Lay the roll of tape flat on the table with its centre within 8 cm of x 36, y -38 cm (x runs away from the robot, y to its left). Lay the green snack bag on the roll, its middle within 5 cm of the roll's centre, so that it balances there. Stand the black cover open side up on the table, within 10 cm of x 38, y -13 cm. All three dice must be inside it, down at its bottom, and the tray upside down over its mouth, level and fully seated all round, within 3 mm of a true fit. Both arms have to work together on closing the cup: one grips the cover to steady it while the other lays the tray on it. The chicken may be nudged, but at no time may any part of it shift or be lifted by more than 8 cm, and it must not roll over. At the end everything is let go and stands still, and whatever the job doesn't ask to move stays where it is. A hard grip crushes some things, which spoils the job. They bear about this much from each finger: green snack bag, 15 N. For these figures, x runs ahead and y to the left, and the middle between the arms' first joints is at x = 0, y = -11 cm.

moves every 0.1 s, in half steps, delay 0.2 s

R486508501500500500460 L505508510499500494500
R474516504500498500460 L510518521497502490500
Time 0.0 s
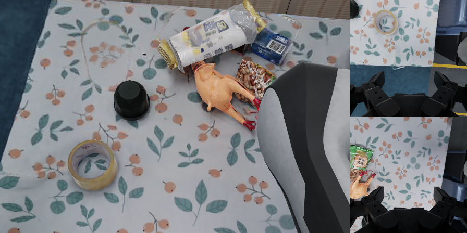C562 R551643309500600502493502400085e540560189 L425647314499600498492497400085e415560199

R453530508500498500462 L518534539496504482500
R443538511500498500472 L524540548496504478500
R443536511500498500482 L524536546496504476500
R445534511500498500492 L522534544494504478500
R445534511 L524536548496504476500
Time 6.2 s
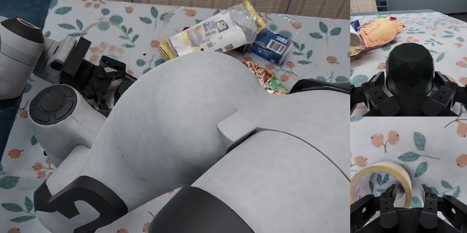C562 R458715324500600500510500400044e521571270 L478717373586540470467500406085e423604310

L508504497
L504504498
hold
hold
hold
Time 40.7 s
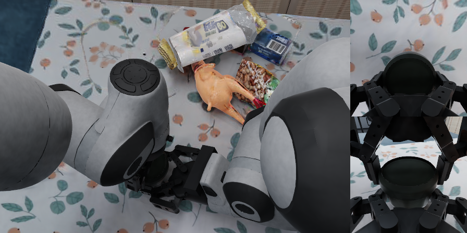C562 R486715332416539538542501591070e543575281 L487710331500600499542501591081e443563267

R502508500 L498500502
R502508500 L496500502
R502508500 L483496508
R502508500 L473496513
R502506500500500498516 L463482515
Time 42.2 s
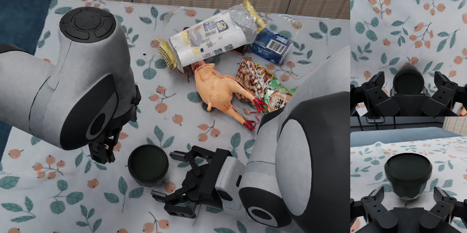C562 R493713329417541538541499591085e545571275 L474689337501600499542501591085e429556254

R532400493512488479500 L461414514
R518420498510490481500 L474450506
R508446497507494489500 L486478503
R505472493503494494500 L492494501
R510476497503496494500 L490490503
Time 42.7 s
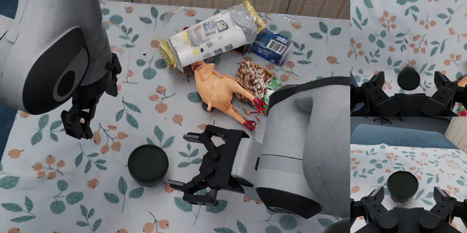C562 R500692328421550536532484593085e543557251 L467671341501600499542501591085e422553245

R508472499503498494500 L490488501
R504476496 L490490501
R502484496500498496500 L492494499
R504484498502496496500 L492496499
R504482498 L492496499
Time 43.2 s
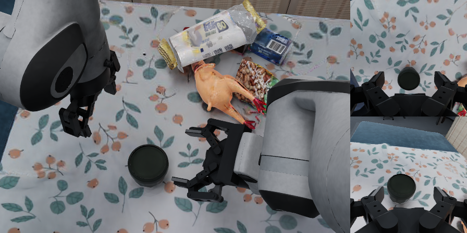C562 R502687328423553535529479594085e542555243 L467670341501600499542501591085e422553245

R502482498502498498500 L492496501
R502488496 L492496501
R502492498 L496498498
R500496496
hold
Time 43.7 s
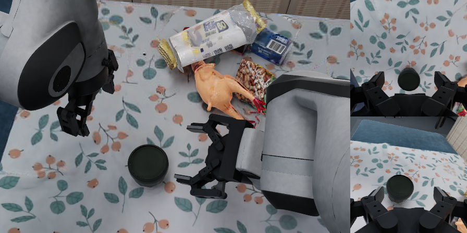C562 R503684328423554535526477594085e542554240 L466670341500600499542501591085e422553245

hold
hold
hold
hold
hold
hold
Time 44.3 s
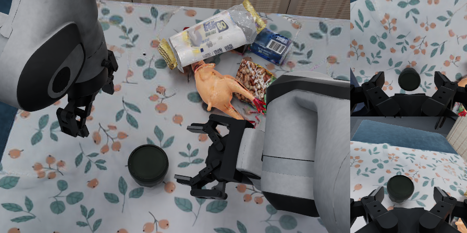C562 R503683328423554535526477594085e542554239 L466670341500600499542501591085e422553244

R500500502502498498500e500500500
R504504504505494493500e500500504
R511506507511486489500e501502510
R517510510517480484500e503504516
R522516516520474480500e504504524
R528520518524468476500e507506530
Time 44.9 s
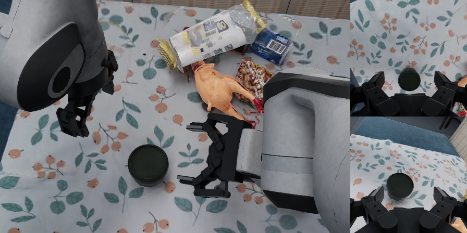C562 R504684328424556532518470594085e542554240 L466670341500600499542501591085e422553244

R532520521528462473500e507508532
R541520526531458471500e509508533
R543522528533452471500e511510535
R549522532535448469500e513512537
R556522537537444468500e518512539
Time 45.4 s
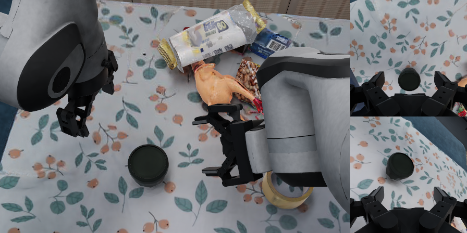C562 R512688333430567523476447581085e543555246 L466670341500600499542501591085e422553244

R560522539537442468500e519514536
R560520543537440468500e522514538
R566520544537438468500e523516536
R568518546535436469500e525516534
R569516548533436471500e525518534
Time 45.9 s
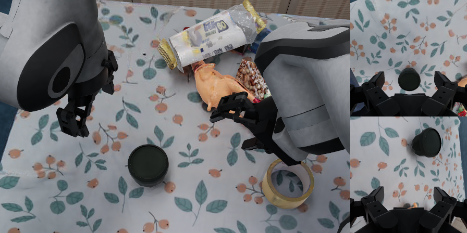C562 R527693343443581514425441531085e548558254 L466670341500600499542501591085e422553244

R569514552533436471500e527518532
R567510550532438473500e527518530
R567510548528440473500e526518526
R564508546526444476500e526518524
R560506545524448478500e526518522
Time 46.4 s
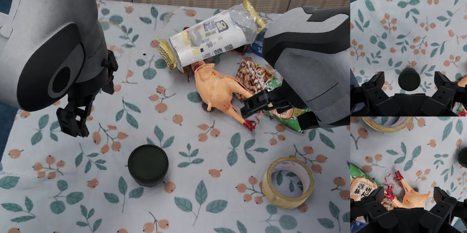C562 R545696356459591512413466463085e554562262 L466670341500600499542501591085e422553244

R554504539520452480500e526516518
R547502536516458480500e524514516
R539502533515464485500e519514514
R530504525511472489500e515512513
R524504516507480491500e513508509
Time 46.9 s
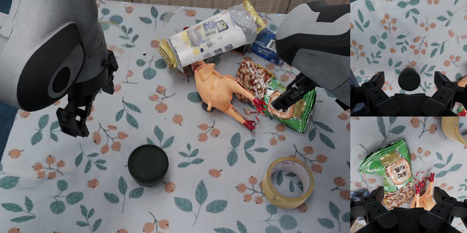C562 R560696366472595515436493424085e559566266 L466670341500600499542501591085e422553244

R515502511503488494500e509506505
R504502504e504504504
hold
R500504500
hold
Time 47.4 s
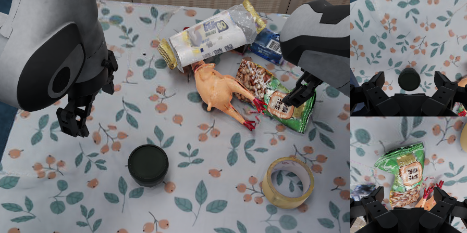C562 R564696369476596516445500416085e561567267 L466670341500600499542501591085e422553244

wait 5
R498508502
R498514504
R495534509
R491546511
R487554511502498500500
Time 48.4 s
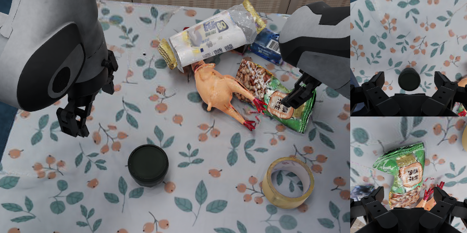C562 R563699370475596516446500416085e562569269 L466670341500600499542501591085e422553244

R489550511
R493540509
R493534509
R496518504
R496516502
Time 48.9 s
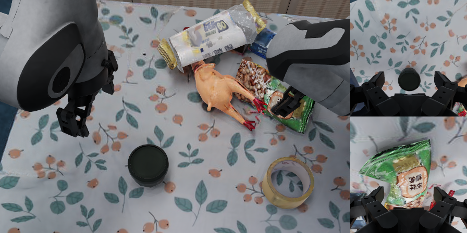C562 R560712372475595516447500415085e565575276 L466670341500600499542501591085e422553244

R496518502
R494522505
R496520504
R498514502
R498512502
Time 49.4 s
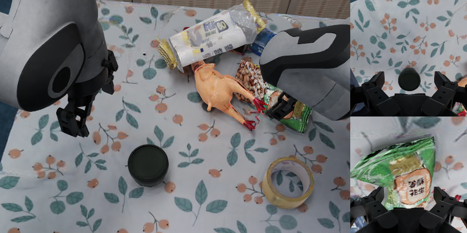C562 R559716373475595516447500415085e566578279 L466670341500600499542501591085e422553244

R498514504
R498514504
R498510502
R500506500
hold
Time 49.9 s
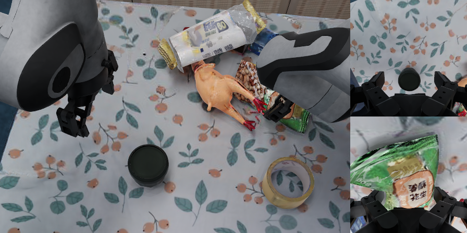C562 R558719374475595516447500415085e566580281 L466670341500600499542501591085e422553244

hold
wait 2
R500500500500500500489
R500500500500500500489
R500498500500500500492
hold
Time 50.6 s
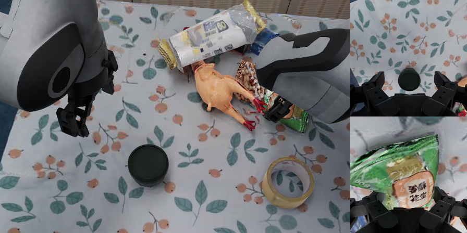C562 R558720374475595516447500415078e566581281 L466670341500600499542501591085e422553244

R502500498
R502498498
R510498495
R517496490
R533492483
R542490480
R548482476
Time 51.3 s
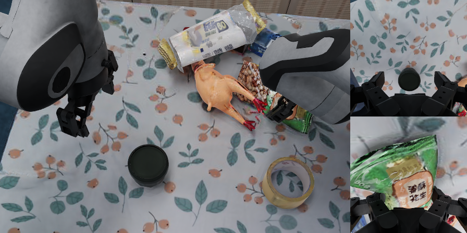C562 R561719372475596516446500416074e567580280 L466670341500600499542501591085e422553244

R548476476
R539460470
R531446469
R513432465
R503426462
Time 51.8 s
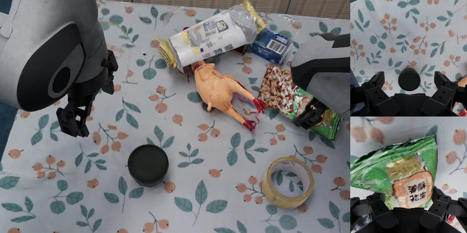C562 R574714366475596516446500416074e569575273 L466670341500600499542501591085e422553244

R483436449
R472448436
R468474431
R470486434
R475494444
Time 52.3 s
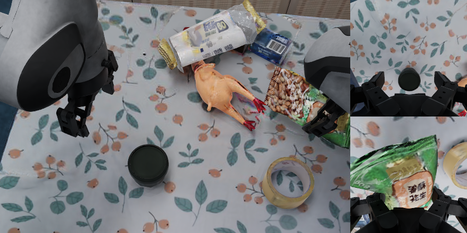C562 R571698352475596515447500415074e562563259 L466670341500600499542501591085e422553244

R477498442
R478502438
R480506438
R483504447
R486500459
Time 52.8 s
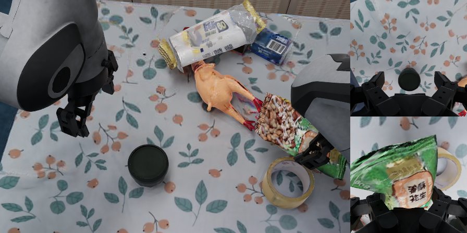C562 R564699334475596515447500415074e553557249 L466670341500600499542501591085e422553244

R489500467
R491502473
R492502481
R495500484
R495498488
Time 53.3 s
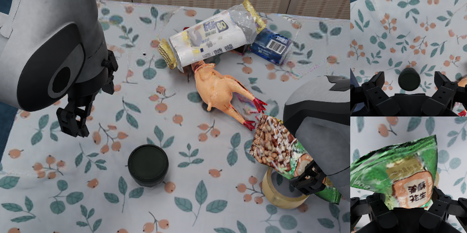C562 R562699326475596516447500415074e548555244 L466670341500600499542501591085e422553244

R495498488
R495500488
R495500486
R495500488
R498498496
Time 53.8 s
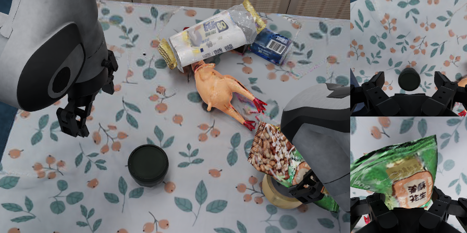C562 R561700322475595516447500415074e546555242 L466670341500600499542501591085e422553244

hold
hold
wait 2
R500502502
R500508500
R498516500
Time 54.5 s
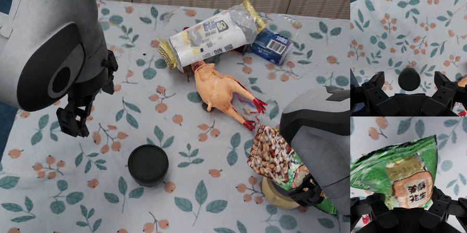C562 R560700321475595516447500415074e546554242 L466670341500600499542501591085e422553244

R498520500
R498518502
R500508504
R500508504
R500512502
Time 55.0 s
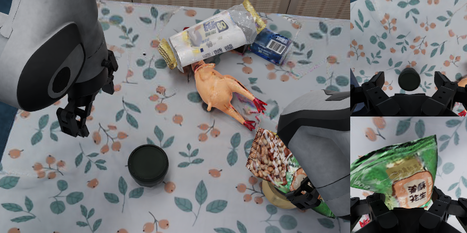C562 R560703321475595516447500415074e548555245 L466670341500600499542501591085e422553244

R500516500
R498512502
R498506502
hold
hold
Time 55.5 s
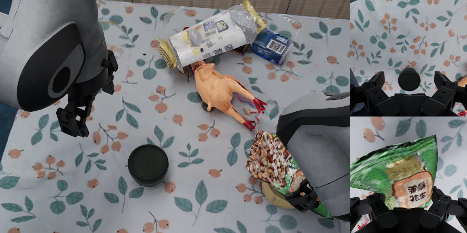C562 R560706321475595516447500415074e550556247 L466670341500600499542501591085e422553244

hold
hold
R500500502500500500511
R500500502500500500511
R500500502500500500508
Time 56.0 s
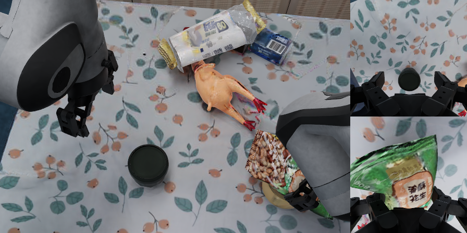C562 R560706321475595516447500415076e550556248 L466670341500600499542501591085e422553244

R498502500
R500500498
R500498498
R504486498
R506476495
R509462491
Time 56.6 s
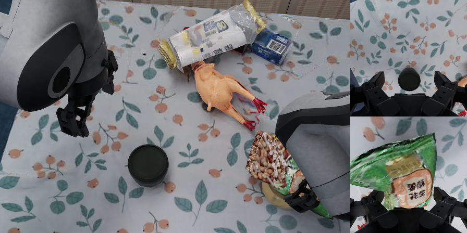C562 R560706321475595516447501415085e550556247 L466670341500600499542501591085e422553244

R511456489
R511438489
R507422491
R505408491
R507408489
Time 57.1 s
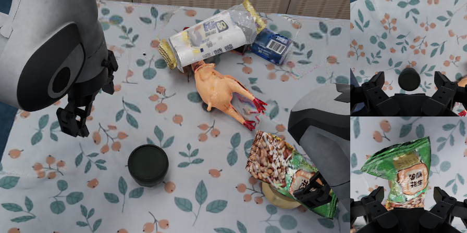C562 R562694320475595517447501415085e542554237 L466670341500600499542501591085e422553244

R507434491
R505460493
R502490496
R502496496
R502498496
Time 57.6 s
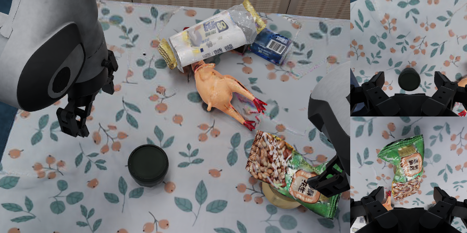C562 R563677319475595517447501415085e529554222 L466670341500600499542501591085e422553244

R502498496
hold
hold
hold
hold
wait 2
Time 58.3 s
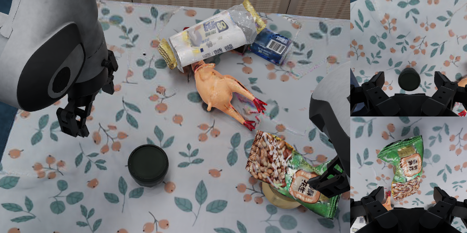C562 R564677319475595516447500415085e529554222 L466670341500600499542501591085e422553244

hold
hold
hold
hold
hold
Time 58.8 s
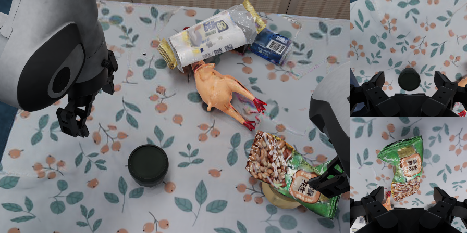C562 R564677319475595516447500415085e529554222 L466670341500600499542501591085e422553244

hold
hold
hold
hold
hold
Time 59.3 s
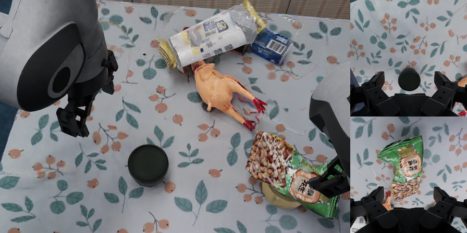C562 R564677319475595516447500415085e529554222 L466670341500600499542501591085e422553244

done
